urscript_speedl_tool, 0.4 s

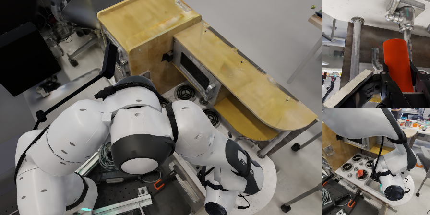R 330 965 311, 48 59 65, -82 2 58, 32. Camera 1152, 0 86 50, 100 0 0

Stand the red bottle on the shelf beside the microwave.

speedl(in_tool([-0.212, 0.171, -0.058, 0.07, 0.00, 0.05]), a=5)
rq_move(254)
